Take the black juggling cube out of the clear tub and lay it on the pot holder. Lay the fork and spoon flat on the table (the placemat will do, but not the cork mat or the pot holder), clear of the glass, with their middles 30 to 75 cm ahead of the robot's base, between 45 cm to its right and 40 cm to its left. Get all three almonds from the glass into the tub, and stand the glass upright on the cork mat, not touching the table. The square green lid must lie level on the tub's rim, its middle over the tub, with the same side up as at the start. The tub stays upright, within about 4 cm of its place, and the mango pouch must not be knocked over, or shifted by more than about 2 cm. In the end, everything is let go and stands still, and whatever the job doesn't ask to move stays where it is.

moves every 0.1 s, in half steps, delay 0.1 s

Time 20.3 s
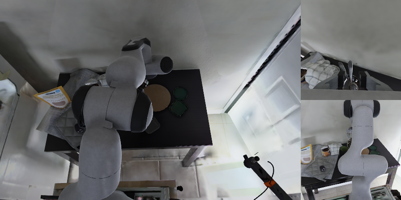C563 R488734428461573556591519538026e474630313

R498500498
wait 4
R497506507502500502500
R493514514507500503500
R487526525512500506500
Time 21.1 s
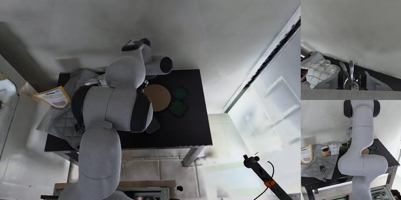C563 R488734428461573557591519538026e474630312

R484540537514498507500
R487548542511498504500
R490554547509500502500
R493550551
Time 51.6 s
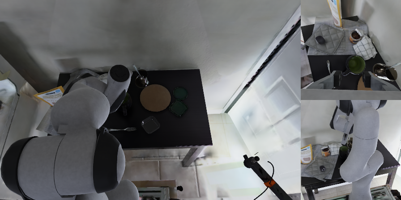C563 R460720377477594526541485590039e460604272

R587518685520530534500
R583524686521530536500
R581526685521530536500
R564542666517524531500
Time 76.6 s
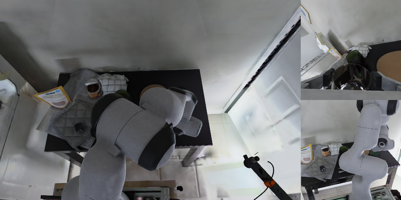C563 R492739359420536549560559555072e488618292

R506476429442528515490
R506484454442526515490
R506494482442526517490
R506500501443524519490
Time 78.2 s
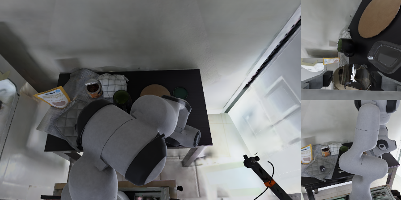C563 R493743346427553544550584480072e484612286

R506498517
R502500508
hold
R497498497
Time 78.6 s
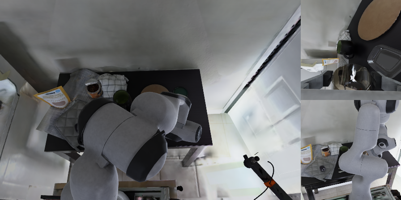C563 R494743349427554542550584479072e484613287

R499496494
R499496496
R499496496
R500496498
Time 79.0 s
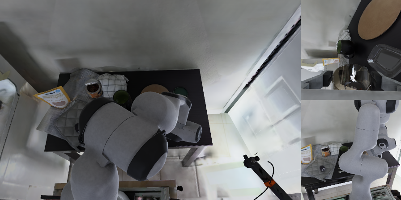C563 R494743349426553542549584479072e484613287

R500496498
R500496498
R500496498
R500496498
R500496498
R500496498
R500496498
R500496498
R500496498
R500496498
R500496498
R498500500494504501490
R498504502489508505490
R498516509474518510490
R497526515460528513490
R501540520451536519490
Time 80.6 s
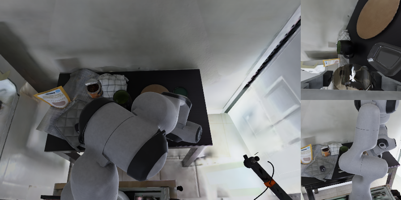C563 R494744348426553542546585472072e484613288

R499552525446540523490
R500560529446542525490
R503568532449542526490
R508566533454538525490
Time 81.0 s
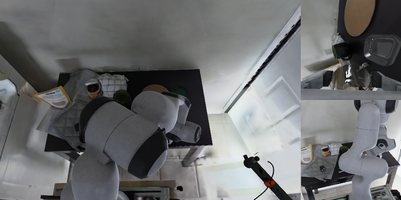C563 R494746349427555542528579446072e484614289

R510562533460534523490
R511556530464532523490
R509548531468530524490
R509540531473530527490
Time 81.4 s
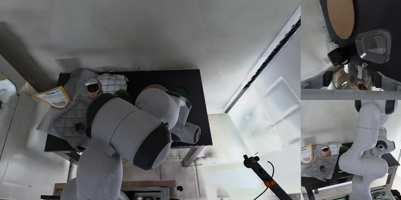C563 R495751350428554543510569428072e486618293

R511536528476530528490
R512532526478530530490
R516530523478530532490
R515528521481528535490
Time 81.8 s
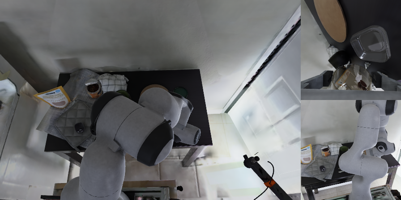C563 R495753352427551546492561421072e488620296

R515528521482528537490
R515528521483526535490
R515528521483524535490
R513528520486522530490
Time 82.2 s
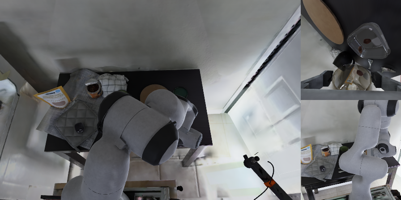C563 R496753352425542551474551418072e492623297

R511528520487518525490
R509526521490514519490
R507526521491512516490
R507524521494510512490
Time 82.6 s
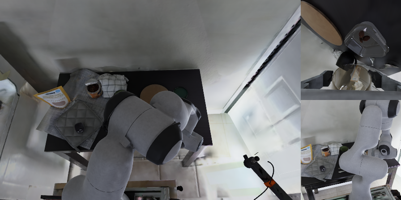C563 R497754352424537554463544418072e494625298

R504524519495508507490
R504524518498504502490
R502522518500500498490
R499522515505492487490
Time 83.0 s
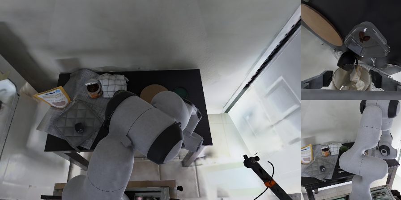C563 R498754353425536555461543419072e495626298

R494520512511486475490
R490518509517474457490
R484514504521464446490
R479500499527456440490
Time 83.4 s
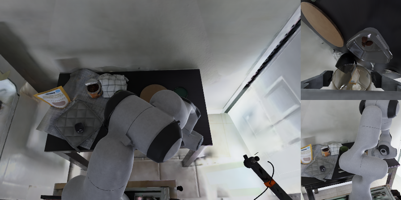C563 R498756354426541553471551419072e494626299

R478484495534450441490
R479466488543448445490
R479456480548448450490
R482448473553450455490
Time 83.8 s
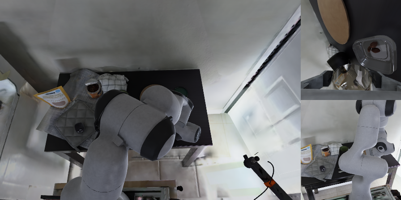C563 R496755354427552544505569428072e489622298

R483446471554450457490
R485446471557454460490
R487446470558456464490
R489452472553462470490
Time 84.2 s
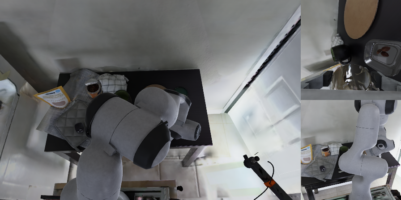C563 R494749352427554542534582455072e486617293

R492458473548468475490
R495468477537476483490
R496476481528482487490
R496484482517488492490
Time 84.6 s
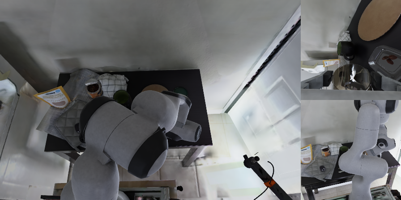C563 R494744350426552543548585480072e484614289

R495488487509492496490
R495490489505494497490
R495492489503496497490
R495492489
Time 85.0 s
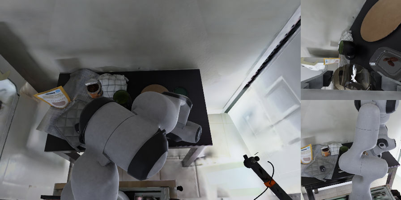C563 R494743350426551543550585485072e484614288

R495492489
R498492490
R498492492
R499494496
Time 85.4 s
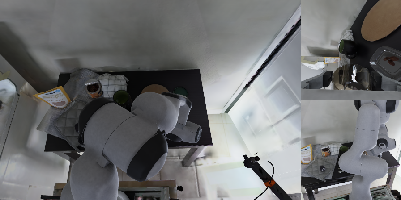C563 R493742349426551543551585486072e484613287

hold
hold
R502504502
R502506502
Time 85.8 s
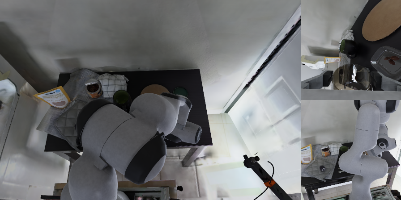C563 R493741348426551543551585487072e483612286

R502506502
R502506502
R502506502
R502506502
R502506502
R500504502
R500504502
R500504502
R500504502
R500504502
R500504502
R500504502
R500500508506496499490
R502498516513494495490
R502488536532488489490
R505480556550484485490
